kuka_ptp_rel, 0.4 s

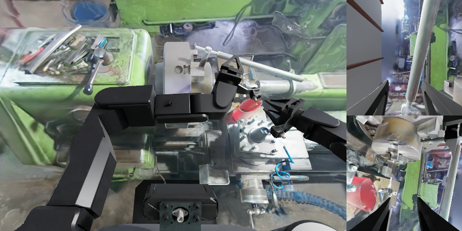R joints -74 88 96 -116 8 8 -8, 388 -317 15, 69 57 -45, 42 19 89, 37. L joints 68 1 -85 91 -23 -5 -69, 498 -183 100, 94 -35 2, 2 -1 -100, 47. Camera 111 7 547, 41 1 -91, 1 -100 0

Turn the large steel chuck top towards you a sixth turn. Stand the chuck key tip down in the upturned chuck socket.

L: PTP_REL {A1 0.77, A2 -5.12, A3 0.01, A4 10.86, A5 1.49, A6 -2.11, A7 -0.62}
L: GRIP(47.8)
